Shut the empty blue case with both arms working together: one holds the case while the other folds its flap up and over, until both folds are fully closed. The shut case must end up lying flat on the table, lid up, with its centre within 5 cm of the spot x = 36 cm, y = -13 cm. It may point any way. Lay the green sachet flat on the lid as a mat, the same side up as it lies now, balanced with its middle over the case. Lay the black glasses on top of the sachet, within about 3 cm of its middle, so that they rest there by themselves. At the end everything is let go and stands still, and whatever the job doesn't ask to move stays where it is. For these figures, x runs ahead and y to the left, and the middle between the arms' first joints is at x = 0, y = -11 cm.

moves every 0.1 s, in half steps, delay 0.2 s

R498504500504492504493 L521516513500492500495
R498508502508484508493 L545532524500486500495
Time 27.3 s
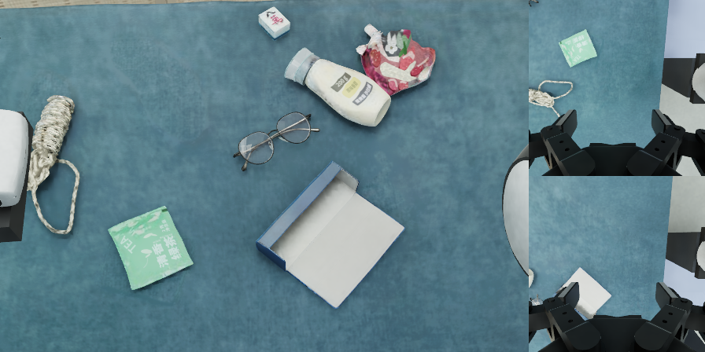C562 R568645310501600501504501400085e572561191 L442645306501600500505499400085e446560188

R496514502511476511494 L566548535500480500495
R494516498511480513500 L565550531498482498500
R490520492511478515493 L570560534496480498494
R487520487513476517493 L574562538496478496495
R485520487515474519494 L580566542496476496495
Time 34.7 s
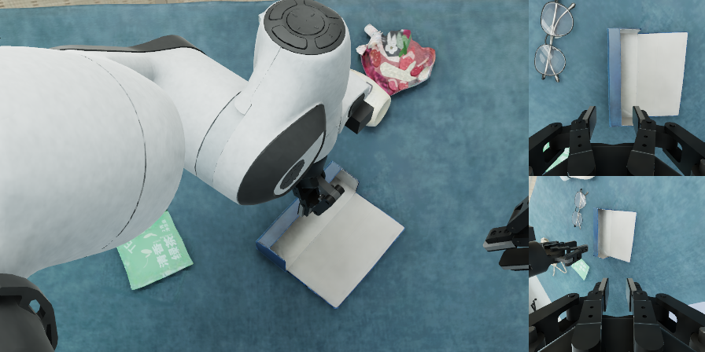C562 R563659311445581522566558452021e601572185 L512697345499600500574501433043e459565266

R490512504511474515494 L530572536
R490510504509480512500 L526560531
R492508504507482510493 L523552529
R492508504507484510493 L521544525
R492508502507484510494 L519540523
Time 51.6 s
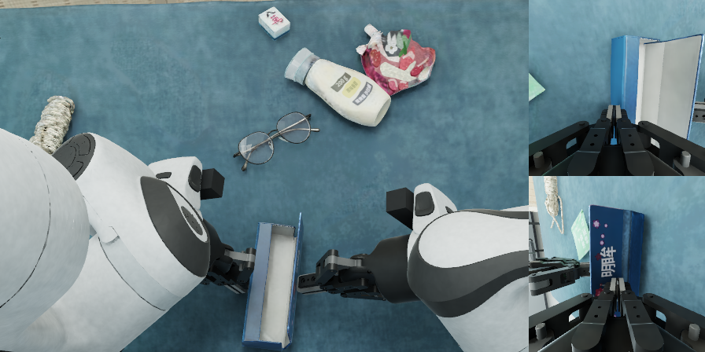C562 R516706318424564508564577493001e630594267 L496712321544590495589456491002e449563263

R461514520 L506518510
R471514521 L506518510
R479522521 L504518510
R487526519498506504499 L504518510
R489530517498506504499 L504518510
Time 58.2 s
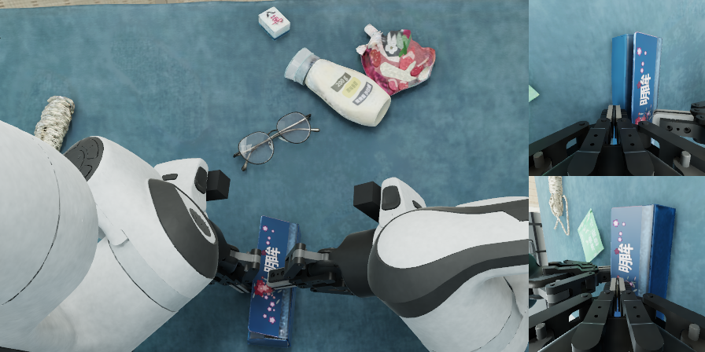C562 R507705320424564508563577493001e626597274 L497713322544590496589456490002e449564265

R504502504 L500506500
R504502502 L500506500
R504504500 L500506500
R502504498 L500506500
R502504496 L500506500
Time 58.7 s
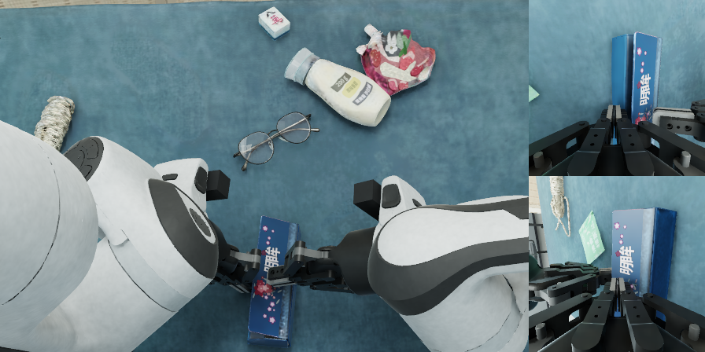C562 R507705321423564509563577493001e627597274 L497713322544590496589456490002e449564265

R502504496 L500506500
R502510498 L500506500
R500516498 L500506500
R498520498 L500506500
R496522500 L500506500
R494520502 L500506500
R492518504 L500506500
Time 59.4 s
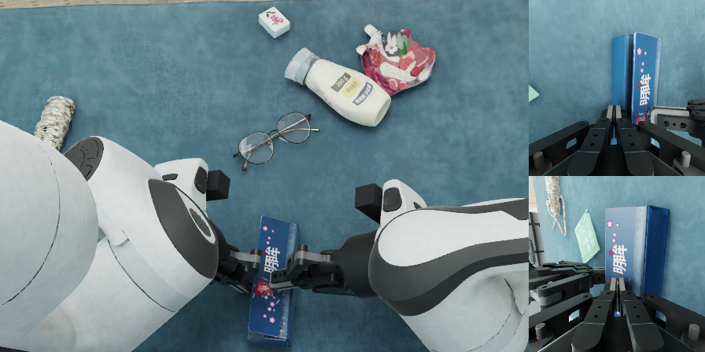C562 R508707320424564508564576493001e626598275 L497713322544590496589456490002e449564265

R492518504 L500506500
R494522504 L500506500
R494528504 L500506500
R494530504 L500506500
R496534504 L500506500
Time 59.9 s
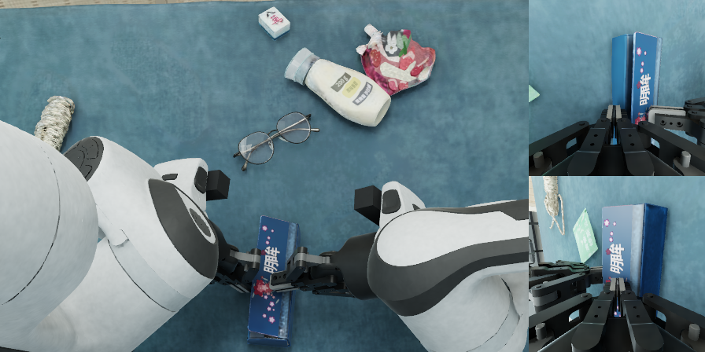C562 R508708320424564508564577493001e626598276 L497713322544590496589456490002e449564265

R496534504 L500506500
R496534504 L500506498
R496534502 L500506498
R496534502 L500506498
R496534502 L500506498
R496534502 L500506498
R496534502 L500506498
R496534502 L500506498
R498512502 L502506498
R498490502 L502506498
R494480504 L502506498
R488470503 L502506498
R482470503 L502506498
R480474503 L502506498
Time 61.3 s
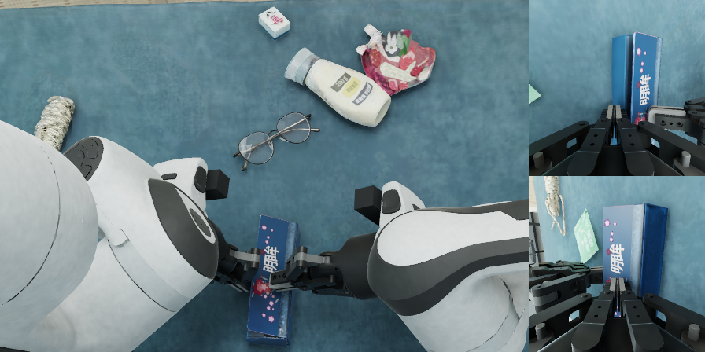C562 R508707320424564509564577493001e627599276 L497713322543590496589456490002e449564265

R482484501 L502506498
R486490499 L502506498
R490492502 L502506498
R494492504 L500506498
R496492504 L502506498
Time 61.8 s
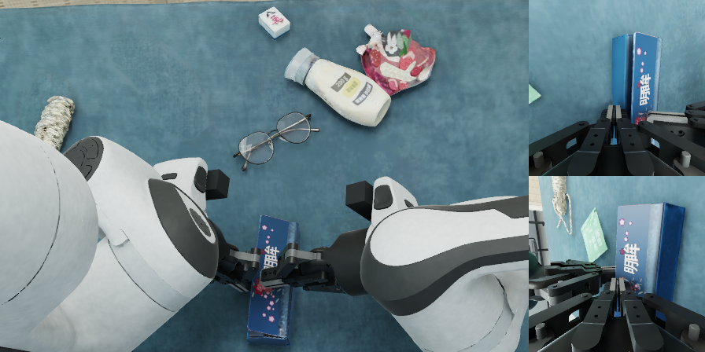C562 R505705320423563508563578494001e626599276 L497713322543590496589456490002e449564265

R498492504 L502506498
R498492504 L502506498
R500494504 L500506498
R500496502 L500506498
L502506498
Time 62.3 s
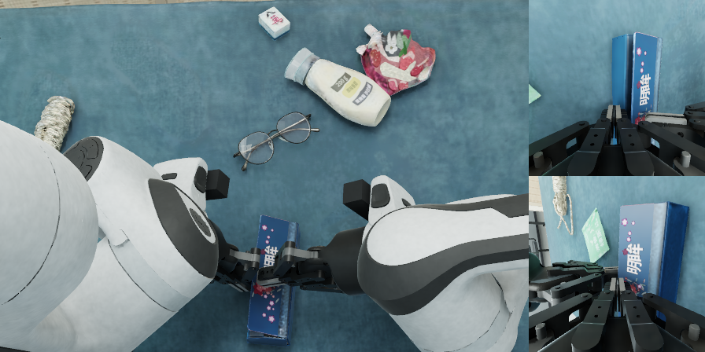C562 R504704321423563508562578493001e625598277 L497713322543590496589456490002e449564265

R506502498 L502506498
R506502498 L502506498
R508502498 L500506498
R506502498 L500506498
R504502496 L502506498
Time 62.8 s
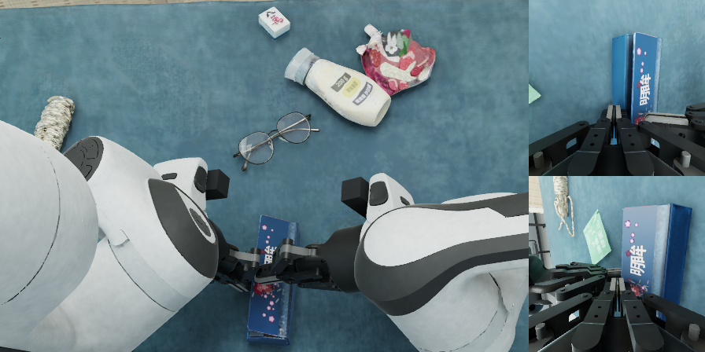C562 R504704321423563509563577492001e625598277 L497713322543590496589456490002e449564265

R500500496 L502506498
R498500494 L500506498
R498500494 L500506498
R498500494 L500506498
R500500494 L500506498
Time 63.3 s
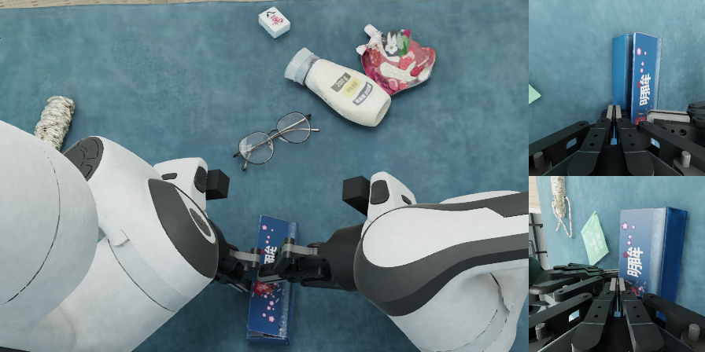C562 R504704321424564509564577493001e624597277 L497713322543590496589456490002e449564265

R500500496 L500506498
L500506498
L500506498
L502506498
L502506498
R500506500 L500506498
R498512500 L500506498
R498518500 L500506498
R498524500 L500506498
R496528500 L500506498
R494528504 L500506498
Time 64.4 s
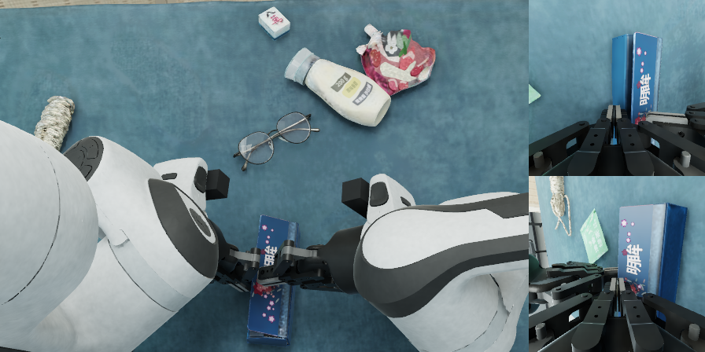C562 R504705320424564508564576492001e624597277 L497713322543590496589456490002e449564265

R494528506 L500506498
R492526510 L500506498
R491526512 L500506498
R491526514506500504499 L500506498
R489520515506500504499 L500506498
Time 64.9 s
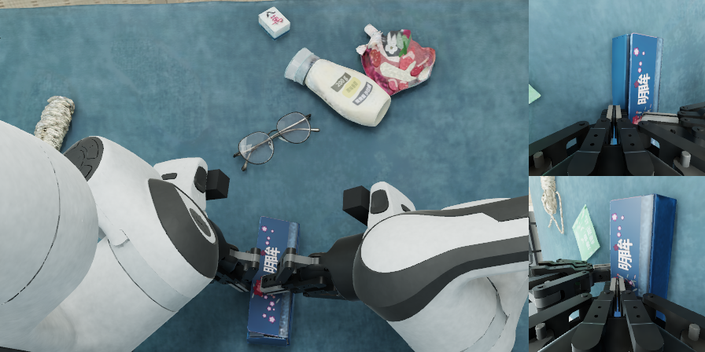C562 R505708319425566507565575491001e623597278 L497713322543590496589456490002e449564265

R487516517506500506499 L500506498
R485512517506500506499 L500506498
R485510519506500506499 L500506498
R485508517506500506499 L500506498
R485508517506500506499 L500506498
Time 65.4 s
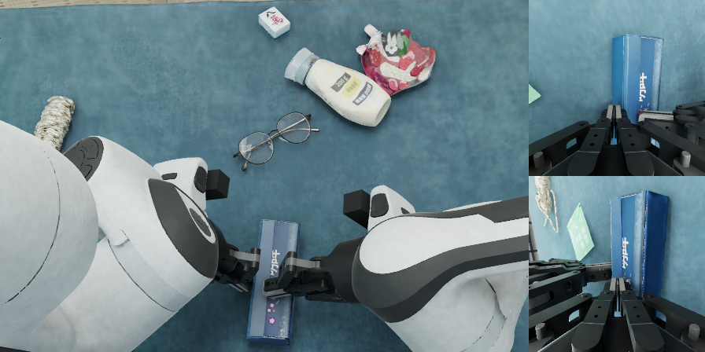C562 R506710318426567506566575491001e623598279 L497713322543590496589456490002e449564265

R483508515506500506499 L500506498
R485506511504500506499 L500508496
R486506507502502506499 L502508496
R488506505500502506499 L502508494
R488506505500502506499 L502508494
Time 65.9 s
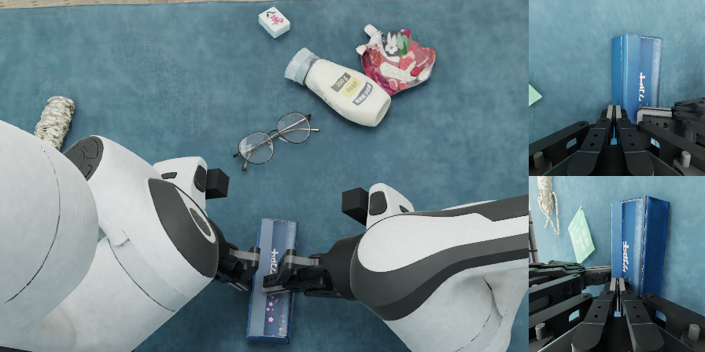C562 R506710320426566508566575493001e623599280 L497713322543590497590457490002e449564265

R488506505 L502508494
R488506505 L502508494
R488506505 L502508494
R498498504 L486508495
R506492502 L468508496
R506488502 L460478498494504498499
R506486502 L452450502492508496499
R506486502 L448428501492510496499
R502456500500502500499 L443422513492524492514
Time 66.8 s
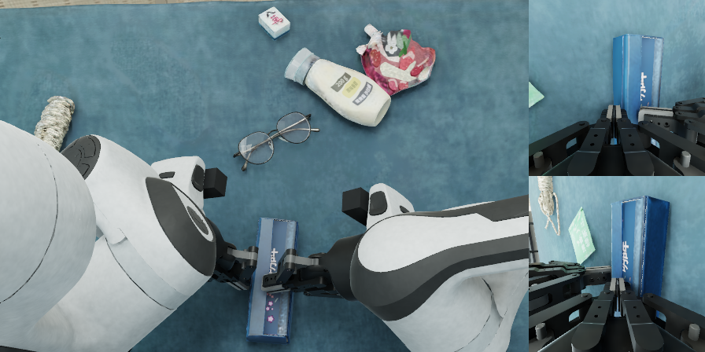C562 R506710320425566508566575493001e623599279 L495713323544589495589455490002e448563264

R496426498500502496499 L439424521491534488506
R496428494 L447444513490528492506
R485442489495504480499 L441460521489532489504
R477468483492508466499 L437472525485538487507
R457486484490510451499 L434478531483546483514
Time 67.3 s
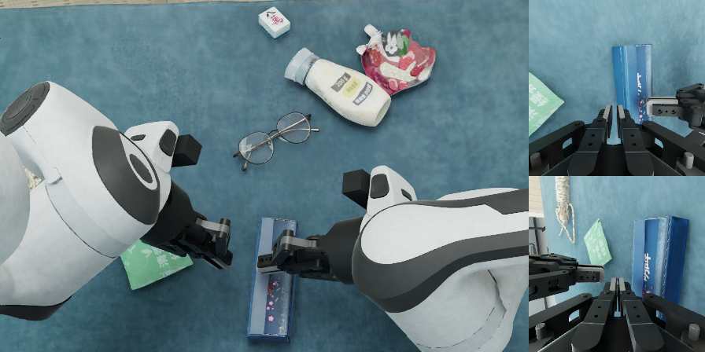C562 R504702324424564512563577494001e622596278 L489704327550585486583448481008e445562262

R440496491495512442499 L428486543481548481506
R430502505497514436499 L426496548479550481514
R427502518501516434499 L424502548479550481508
R432504531505518434499 L424508548477550481508
R444496535500514452499e296418418 L424510548477550481500
